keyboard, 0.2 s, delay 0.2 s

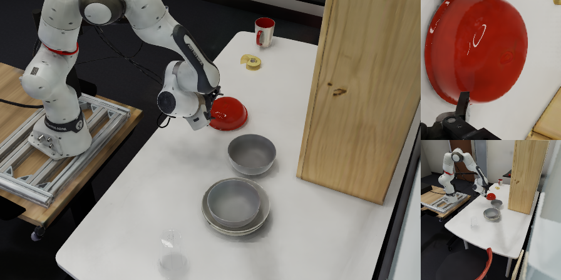R 27 1286 1486, 48 60 64, 31 -80 51, 87. Camera 1406, 0 70 71, 100 0 0

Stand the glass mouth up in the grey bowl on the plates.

> a7 r9 s25 k2 q3 l1 x1
